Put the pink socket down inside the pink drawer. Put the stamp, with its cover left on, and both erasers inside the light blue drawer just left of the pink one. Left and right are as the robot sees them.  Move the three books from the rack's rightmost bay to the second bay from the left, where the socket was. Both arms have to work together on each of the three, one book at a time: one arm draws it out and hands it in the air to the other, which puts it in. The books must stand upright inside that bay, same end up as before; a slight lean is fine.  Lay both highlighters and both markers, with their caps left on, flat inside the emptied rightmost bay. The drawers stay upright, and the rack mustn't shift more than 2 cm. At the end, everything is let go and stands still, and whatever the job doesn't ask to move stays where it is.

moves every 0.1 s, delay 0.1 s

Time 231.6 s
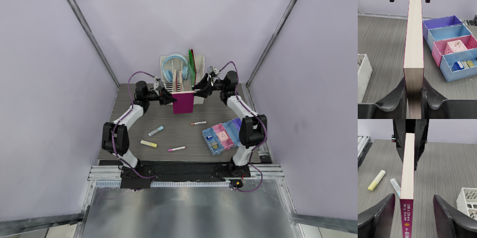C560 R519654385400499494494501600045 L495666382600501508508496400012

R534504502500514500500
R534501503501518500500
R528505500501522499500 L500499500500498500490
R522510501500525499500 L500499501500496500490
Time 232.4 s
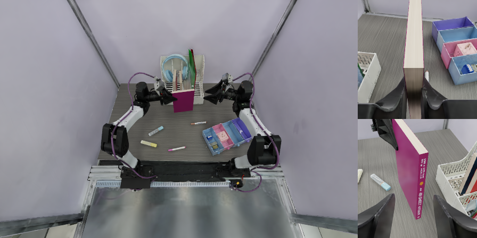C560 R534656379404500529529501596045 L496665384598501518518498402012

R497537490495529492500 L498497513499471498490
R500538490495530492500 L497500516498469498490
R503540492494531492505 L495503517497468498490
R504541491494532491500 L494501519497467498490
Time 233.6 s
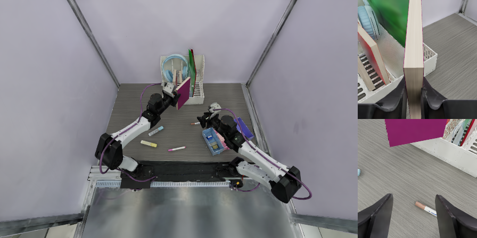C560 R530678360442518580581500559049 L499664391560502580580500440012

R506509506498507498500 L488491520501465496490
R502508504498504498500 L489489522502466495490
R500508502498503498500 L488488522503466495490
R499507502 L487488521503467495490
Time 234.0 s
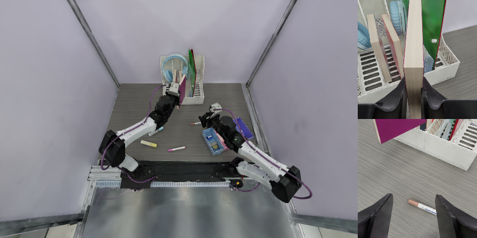C560 R533679362450519584586500551049 L498664394531503595595502469012

R499507502 L488489522503472495490
R499506502 L489489522503479495490
R499504501 L491490519503484495490
L493491517503488496490
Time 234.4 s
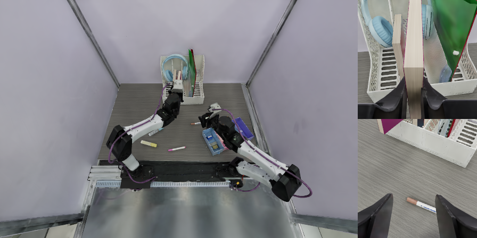C560 R532681362452521585587499550049 L497663399508502600600502492012

L496493514503492496490
L498495513502495497490
L499496514502497497490
L500495515503498497490
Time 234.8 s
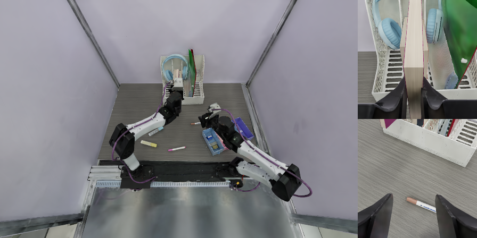C560 R532681362452521585587499550049 L496662401501501600600501499012

L501496514502498497490
L499497512502498497490
L498495511502498497490
L497495510502498497490
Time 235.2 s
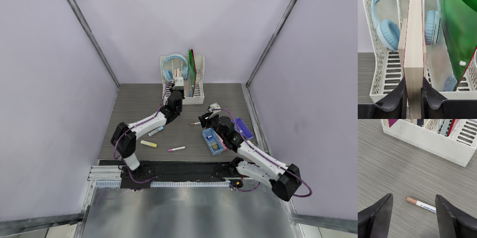C560 R532681362452521585587499550049 L497662403501501600600501499012

L497495509502498497490
L497496509502498497490
L497497509502499497490
L498498508502499497490
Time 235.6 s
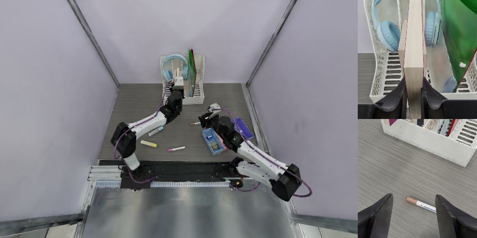C560 R532681362452521585587499550049 L497661403501500600600501499012

L499498505
L502496502502500498490
L503495500
L503495500
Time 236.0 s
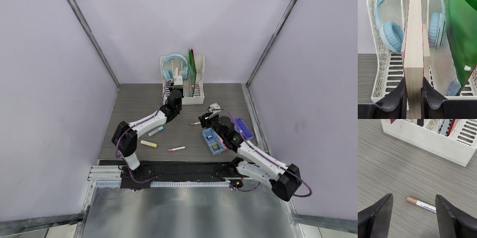C560 R532681362452521585587499550049 L495662405499500600600500501012

L502497499
L502500499
L502502499
L501502499
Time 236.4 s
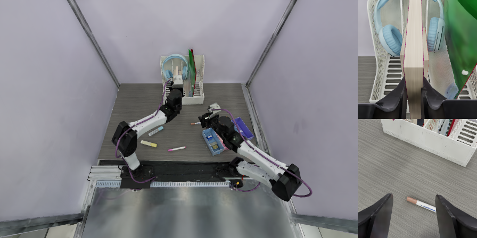C560 R532681362452521585587499550049 L496660405499498600600499501012

L500502499
L500502500
L500502500
L500502500
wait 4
L500501502
L501500504
L501499507498499501490
L502498511
L500498516
L498500523
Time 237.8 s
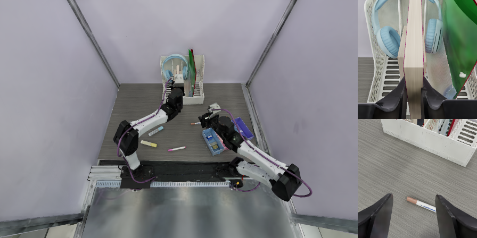C560 R532681362452521585587499550049 L497660407499498600600498501012

L495503530498499502490
L496504534498500502490
L498505535498501502490
L500504534498502502490
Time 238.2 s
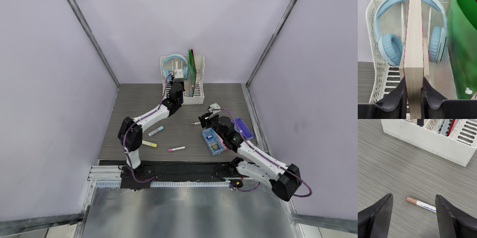C560 R532681362452521585587499550049 L496659415496498600600498504012

L502502533498503501490
L502502533498503501490
L501501534498503501490
L500503533498503502490
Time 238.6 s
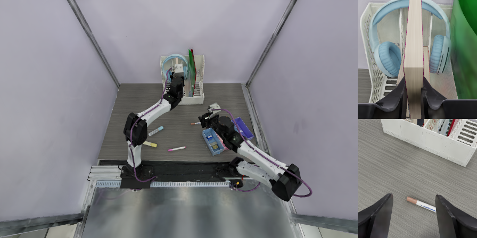C560 R532681362452521585587499550049 L496660427495499600600498505012

L500505532498503502490
L500513525498503502490
L501521519498503502490
L501531509498502501490
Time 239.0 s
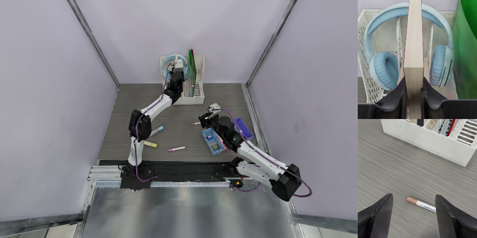C560 R532681362452521585587499550049 L496661436496499600600498504012

L502535504
L500537500
L500541498
L500538496
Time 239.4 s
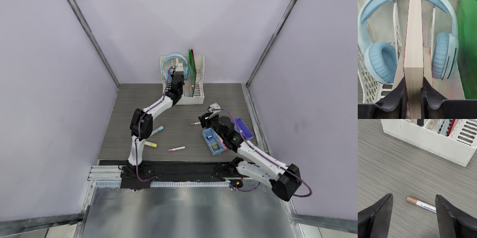C560 R532681362452521585587499550049 L496671438496501600600500504012

L500533494
L501527492
L501523491502502499490
L500521492503501499490
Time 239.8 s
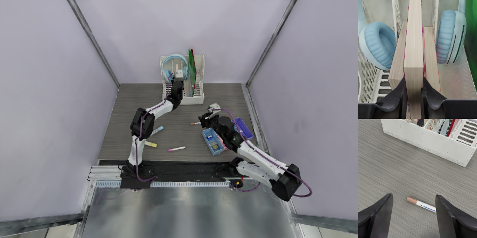C560 R532681362452521585587499550049 L495682437496503600600500504012

L500520493
L501519494
L501519495
L501521496
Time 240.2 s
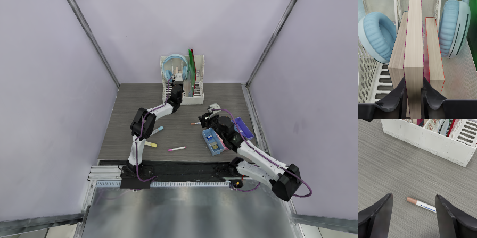C560 R532681362452521585587499550049 L494686436496501600600499504012

L502523496
L502523496
L501524495
L501523495
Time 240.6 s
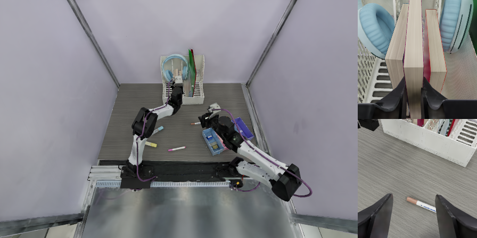C560 R532681362452521585587499550049 L494691436496500600600499504012

L501521494
L501517495
L501516495
L501516495
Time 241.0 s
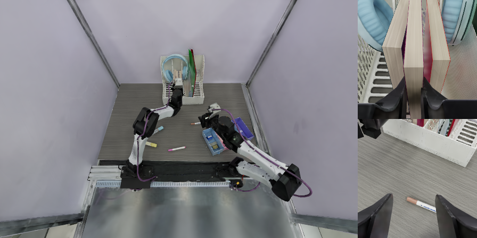C560 R532681362452521585587499550049 L494695436496500600600499504012

L501517494
L500516494
L501516494
L501514494
